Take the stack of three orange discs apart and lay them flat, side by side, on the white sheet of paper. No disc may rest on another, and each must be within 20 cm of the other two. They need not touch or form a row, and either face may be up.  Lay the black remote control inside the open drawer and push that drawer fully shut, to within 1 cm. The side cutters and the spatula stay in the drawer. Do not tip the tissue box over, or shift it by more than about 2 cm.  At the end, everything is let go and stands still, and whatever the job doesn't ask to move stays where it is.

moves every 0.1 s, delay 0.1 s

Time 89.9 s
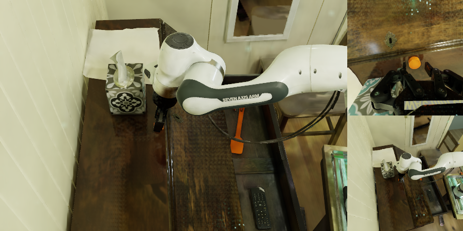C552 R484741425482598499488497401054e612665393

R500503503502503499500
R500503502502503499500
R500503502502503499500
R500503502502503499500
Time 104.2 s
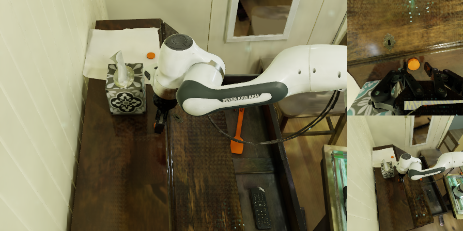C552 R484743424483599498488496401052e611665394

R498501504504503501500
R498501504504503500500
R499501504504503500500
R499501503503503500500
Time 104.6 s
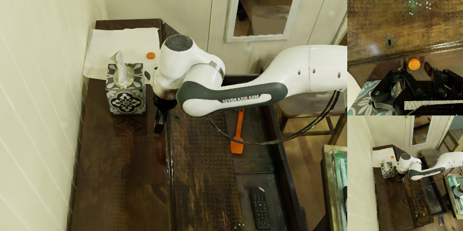C552 R484743425483599500488497401052e611665393

R499501502
R500501502
R500500502
R501500502
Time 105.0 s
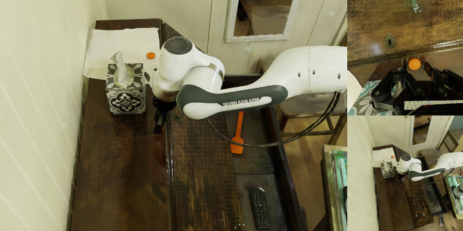C552 R484743425483599502485499401052e611665393

hold
hold
hold
hold
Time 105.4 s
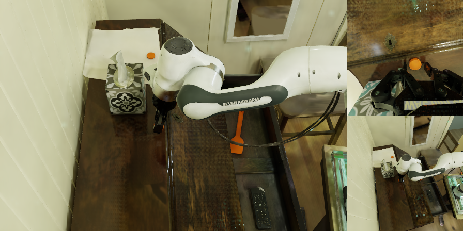C552 R484743425483599502485500401052e611665393

hold
hold
hold
R500500499500499500460
R500500499500499500460
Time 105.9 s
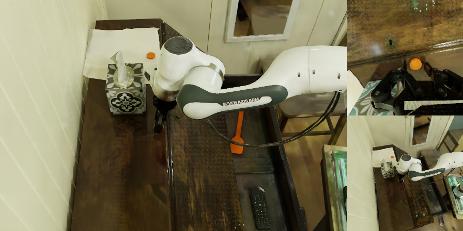C552 R484743425483599502485500401050e611665393

R500500500500499500460
R500500500500500500462
R500500500500500500469
R500500500500500500469
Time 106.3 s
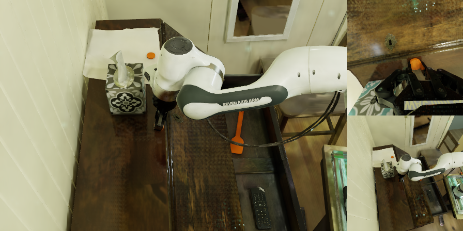C552 R484743425483599502485500401031e611665393

R500500500500500500469
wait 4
R500491501
R500482502
R502480512
R504480518
R506484522
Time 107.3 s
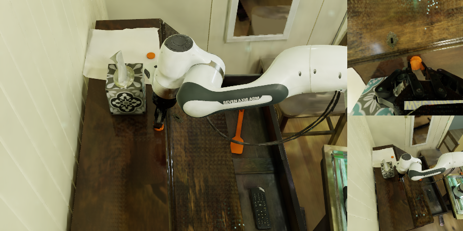C552 R483740427482598503485500401031e611665393

R505489521
R505491517
R503493511498498499490
R502494508497498499490
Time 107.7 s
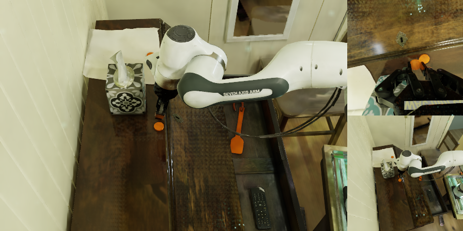C552 R485738433482598504484502401031e612665394

R501495507497499499490
R501495507497499499490
R501495508497499499490
R500496508497499499490
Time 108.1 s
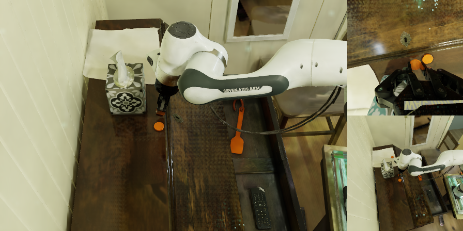C552 R486737436482598505485502401031e612665395

R499496506497499499490
R499497503497499499490
R498498501497499499490
R497499500497499499490
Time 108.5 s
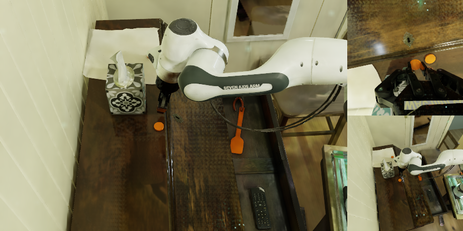C552 R486736438482598505485502401031e612665396

R497499500497499499490
R497499500497499499490
R497499500497499500490
R497499499
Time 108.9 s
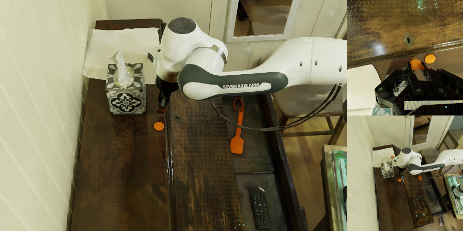C552 R486736438483598504485501401031e612665396

R498500499
R499500498
R500500497
R500500498
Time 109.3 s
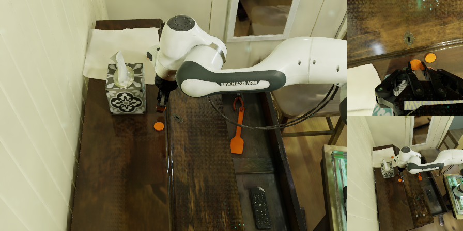C552 R485736438483599502486500401031e611666397

hold
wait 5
R500500510500500503490
R499500520501500506490
R498500534501500509490
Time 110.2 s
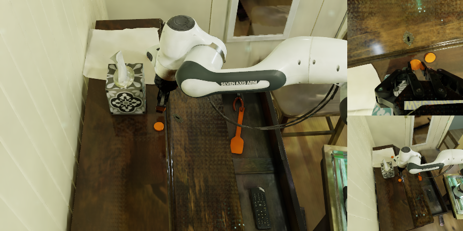C552 R485736439482598502486499401031e611666397

R498501543502500512490
R499502546502499512490
R499501546502500512490
R499500545502500512490
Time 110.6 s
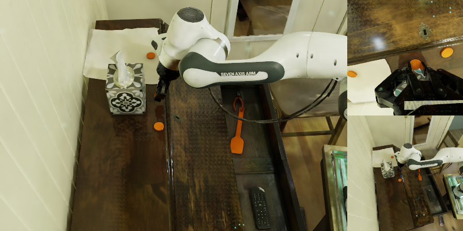C552 R484736452472596504485499401031e612666401

R497500544502500511490
R497501531501500508490
R494501531501501507490
R490501534502502507490
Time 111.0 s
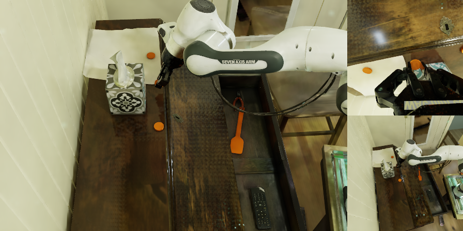C552 R484735465463593505484499401031e613666405

R486500541502502508490
R487500534502502507490
R485500537502502506490
R483499539502503505490
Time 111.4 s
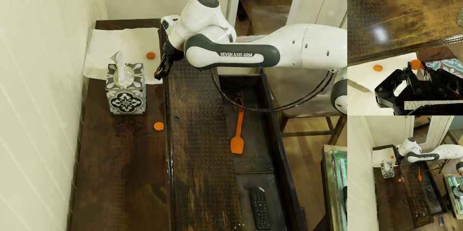C552 R483735476458591506482498402031e612669409

R481498541502503505490
R482499536502502505490
R483504531502502504490
R485508524501501503490
